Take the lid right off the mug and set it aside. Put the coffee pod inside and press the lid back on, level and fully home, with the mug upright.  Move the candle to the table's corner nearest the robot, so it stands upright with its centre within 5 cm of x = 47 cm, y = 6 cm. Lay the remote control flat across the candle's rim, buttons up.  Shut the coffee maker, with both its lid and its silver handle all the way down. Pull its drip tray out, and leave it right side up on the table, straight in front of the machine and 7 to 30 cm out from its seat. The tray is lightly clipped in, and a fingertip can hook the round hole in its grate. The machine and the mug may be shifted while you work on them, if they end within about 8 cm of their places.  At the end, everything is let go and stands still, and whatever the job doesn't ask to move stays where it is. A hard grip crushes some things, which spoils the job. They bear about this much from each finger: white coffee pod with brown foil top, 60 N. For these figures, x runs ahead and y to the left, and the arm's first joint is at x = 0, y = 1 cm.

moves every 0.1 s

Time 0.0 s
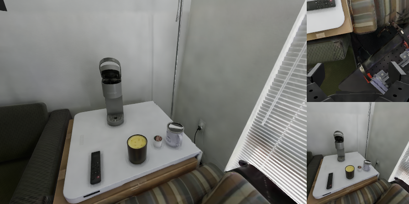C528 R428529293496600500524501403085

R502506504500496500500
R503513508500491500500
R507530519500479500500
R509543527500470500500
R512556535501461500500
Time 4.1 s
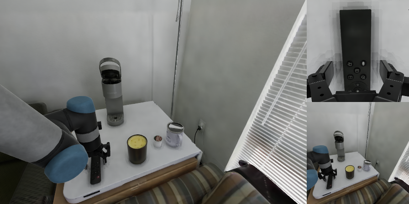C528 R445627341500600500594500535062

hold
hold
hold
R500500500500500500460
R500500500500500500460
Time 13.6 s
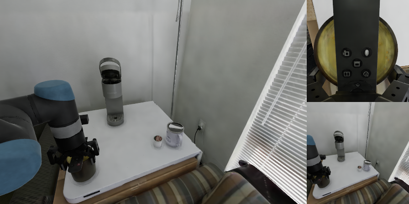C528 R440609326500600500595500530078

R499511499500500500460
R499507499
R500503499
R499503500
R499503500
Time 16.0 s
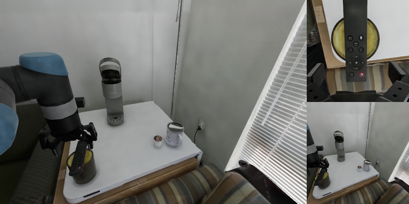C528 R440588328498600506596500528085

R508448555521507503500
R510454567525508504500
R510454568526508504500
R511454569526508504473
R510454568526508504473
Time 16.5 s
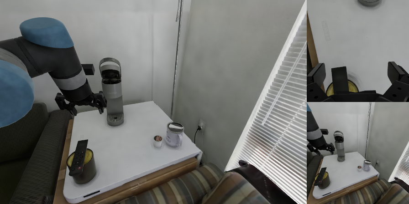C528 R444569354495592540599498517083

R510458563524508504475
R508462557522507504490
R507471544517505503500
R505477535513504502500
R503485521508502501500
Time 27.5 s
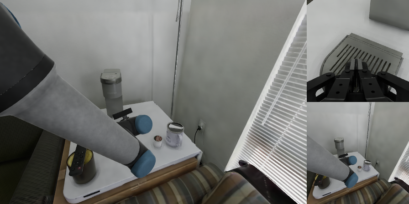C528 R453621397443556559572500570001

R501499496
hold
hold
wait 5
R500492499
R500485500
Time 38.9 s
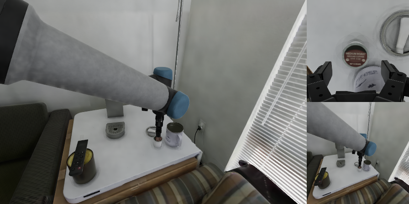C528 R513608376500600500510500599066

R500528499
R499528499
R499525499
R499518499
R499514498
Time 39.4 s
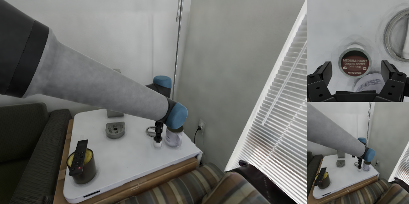C528 R513616376501600501510499599066

R499509499
R499507499
R499506499
R499505499
R499505499
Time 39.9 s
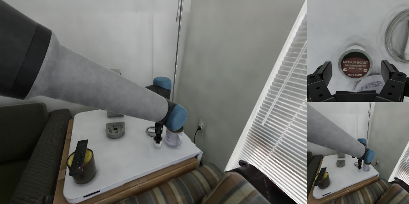C528 R513618376500600500510500600066

R499504499
R499502499499500501460
R500501500500500501460
R500500500500500500460
R500500500500500500460
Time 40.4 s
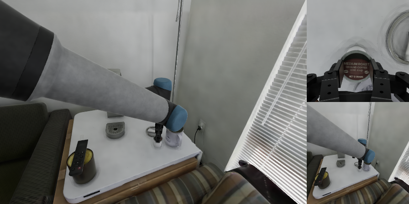C528 R513618376500600500510500600034

R500500499499500500466
R500500500500500500467
R500500500500500500467
R500500500500500500467
R500492500
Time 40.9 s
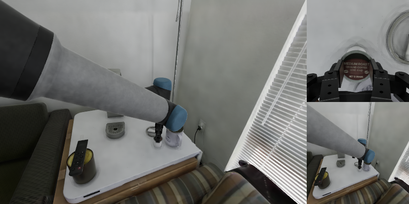C528 R513618376500600500510500600033

R500484500
R500463500
R501445501
R504434502500501499490
R506435503501502499490
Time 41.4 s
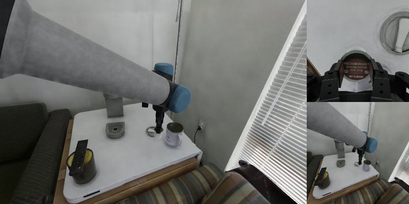C528 R513601375499600499511501599033

R518449507501507499490
R527461510501512500490
R541480514500518500490
R546491515500521500490
R541500514500518499490
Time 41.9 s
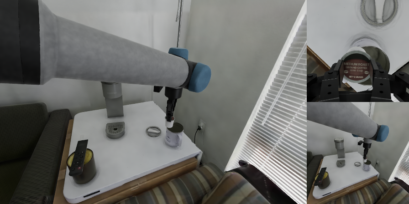C528 R527589380499600500533501594033

R532500511500514499490
R519501506500508500490
R514500504500506500490
R506499501
R503499501
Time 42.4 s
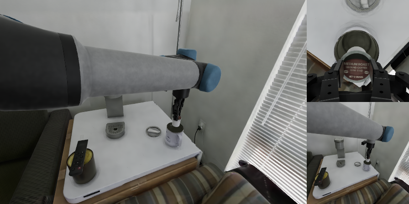C528 R535590383500600499543501590033

hold
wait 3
R500507500
R500516500
R500526500
R499531500
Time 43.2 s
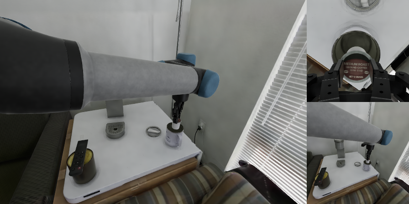C528 R535595383500600500543500590033

R499532500
R498530500
R498524500
R498520500
R499514500
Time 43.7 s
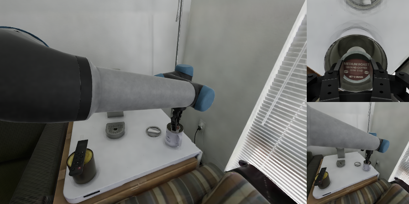C528 R535606383500600500544500590033

R498511500
R498506500
R498504500
R499502500
hold
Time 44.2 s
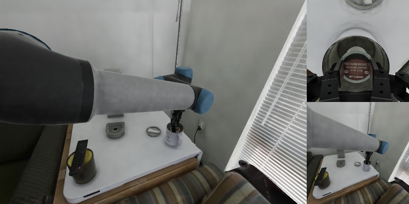C528 R534608383500600500544500590033

R499501500500500500514
R499501500500500500510
R499500500500500500510
hold
hold
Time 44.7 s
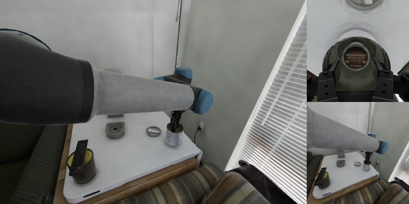C528 R534608383500600500544501590043

hold
hold
R500491500500500500479
R500484500500500500479
R499472501500500500480
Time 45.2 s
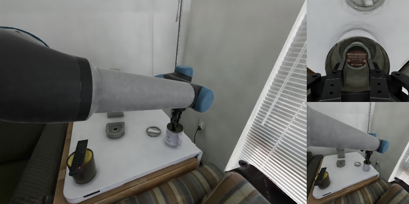C528 R534605383499600499544501590024

R498466502501500500495
R486470505
R475479507
R455489512
R444493515
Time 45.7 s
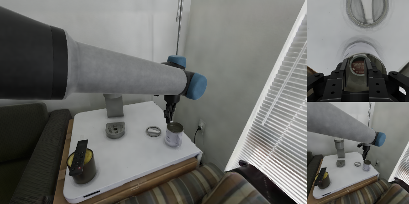C528 R522597386499600500544501590021

R444504515
R453511512
R471526508
R482535505
R494535503
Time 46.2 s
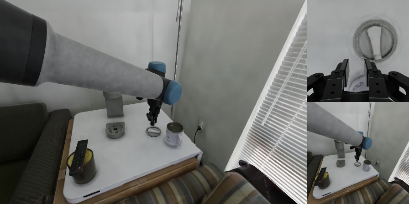C528 R506606390499600500544500590021

R497530501
R500520500
R500515499
R500508499
R500505499
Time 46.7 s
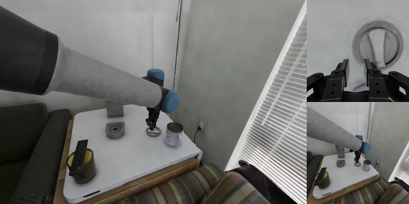C528 R506613390500600500544500590021

R500503500
R500503500
R500502500
hold
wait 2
R498507502
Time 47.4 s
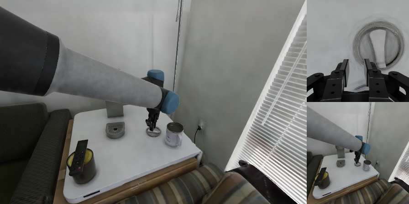C528 R506614390499600500544500590021

R495513503
R493522505
R492526504
R494525503
R497520501
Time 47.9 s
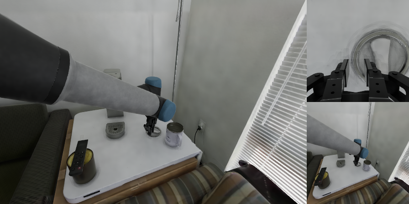C528 R503623391499600500544500590021

R498514500
R499510500
R499504500
R499502500
hold
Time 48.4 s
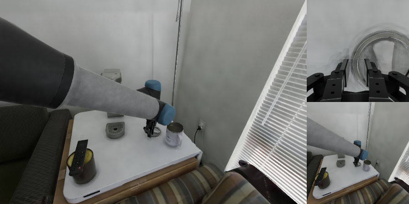C528 R503626391499600500544500590021

hold
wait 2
R499500501500500500478
R500500501500500500478
R500500500500500500480
R500500500500500500491
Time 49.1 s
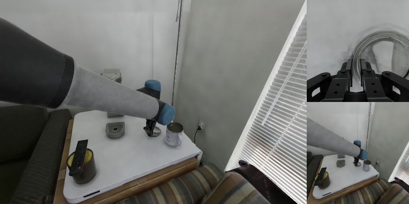C528 R503626392499600500544500590009

R500500500500500500491
R500500500499500500491
R500492500
R500484500
R500463500
R501446500
R502434500
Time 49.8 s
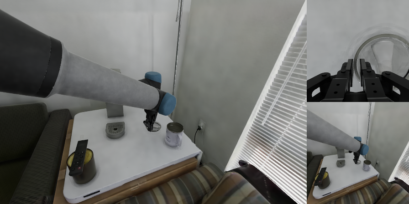C528 R502614391499600499544502590009

R503433500
R511446495
R519458490
R537477479
R548485472
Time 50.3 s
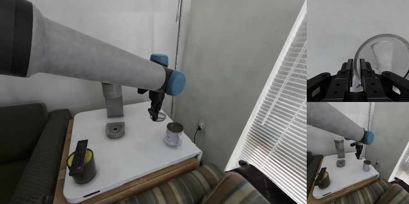C528 R510596386499600499544501590009

R553494468
R548497470
R538499477
R529498482
R518499489
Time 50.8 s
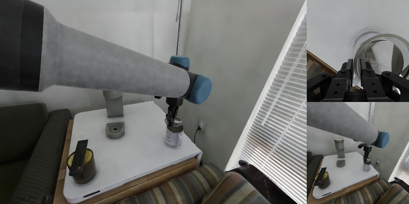C528 R528596375499600499544501590009

R513499492
R507499496
R504499498
R502499499
R502499499
R502499499
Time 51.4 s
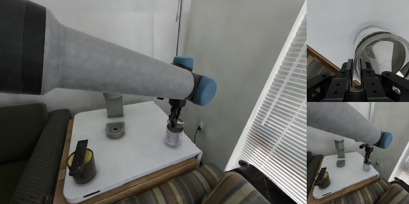C528 R530596374499600499544501590009

R501499500
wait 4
R500505500
R500511500
R499516500
R499517500
R498516500
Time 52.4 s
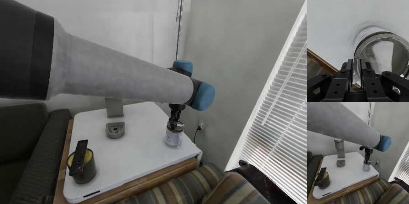C528 R530600374500600500544501590009

R499514500
R498510500
R498508500
R498505500
R498504500
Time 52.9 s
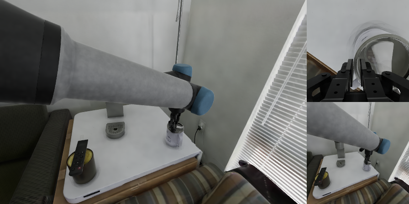C528 R530603374500600500544501590009

R498503500
R498502500
R498502500
hold
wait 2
R499501500500500500514
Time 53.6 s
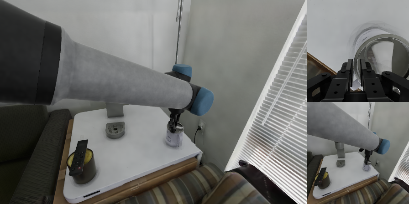C528 R530603374500600499544501590009

R499501500500500500511
R499493500500500500511
R499486500
R502481505
R505481510
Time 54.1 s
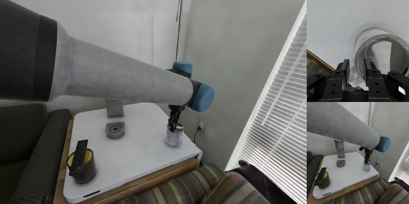C528 R530600375499600499544501590020

R510487521
R513495526
R511505522
R506511513
R501512504500500500479
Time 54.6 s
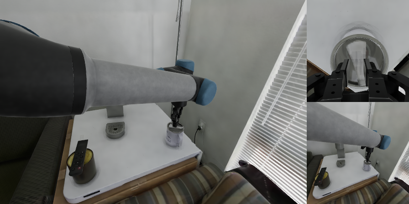C528 R534601383499600499544501590019

R501508503501500500479
R501504501501500500481
R501503501
R501503500
R501502500
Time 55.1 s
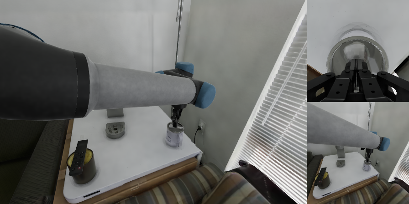C528 R534603383499600500544500590001

R501502500
R500503500
R500503499
R500503499
R500503499
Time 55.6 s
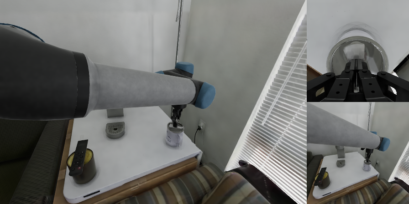C528 R534603383500600500544500590001

R500502499
R500503499
R500503499
R500503499
R500503499
R500494499
R500486499
R500470494
R501457490
R501456487
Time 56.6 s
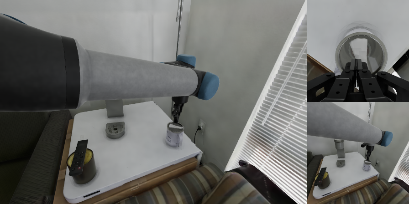C528 R534593381499600500544501590001

R501464488
R501477491500500499540
R501483494500500499540
R501490496500500499540
R501493498500500500540
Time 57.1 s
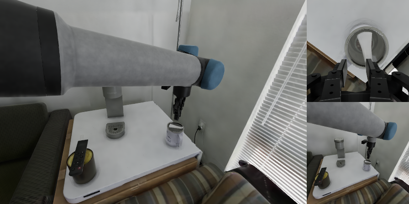C528 R534586378500600499544501590032

R501495499500500500533
R501495500500500500521
R501496499501500500509
R501496499
R501497500
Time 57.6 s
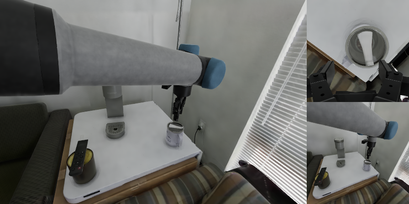C528 R534585378499600500544500590059

R501498500
hold
hold
hold
hold
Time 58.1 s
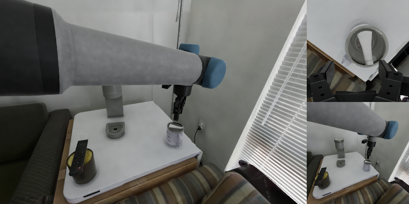C528 R534585378499600500544500590059

hold
hold
hold
hold
hold
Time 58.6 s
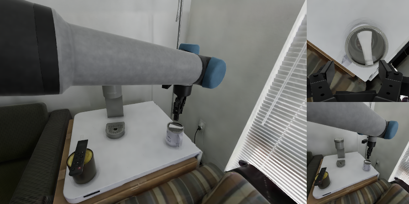C528 R534585378499600500544500590059

hold
hold
hold
hold
hold
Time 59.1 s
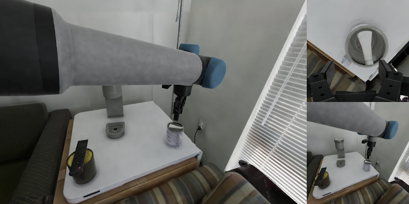C528 R534585378499600500544500590059

done
